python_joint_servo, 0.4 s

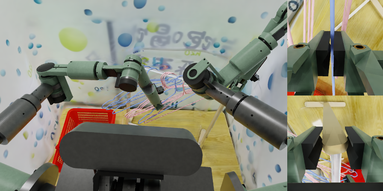R joints -7 115 -32 104 93 143 46, 438 -325 441, -13 19 -97, -94 29 19, 26. L joints 9 91 -22 -87 -65 86 -40, 442 -47 315, 18 -28 -94, -84 -54 0, 4. Camera -118 -18 1091, 62 4 -78, 7 -100 1
right.servo_j([-0.117, 2.015, -0.563, 1.819, 1.628, 2.493, 0.809])
right.gripper.move(0.026)
left.servo_j([0.160, 1.590, -0.378, -1.517, -1.130, 1.493, -0.701])
left.gripper.move(0.004)

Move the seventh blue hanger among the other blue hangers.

right.gripper.move(0.000)
left.servo_j([0.114, 1.533, -0.439, -1.521, -1.256, 1.549, -0.559])
left.gripper.move(0.000)
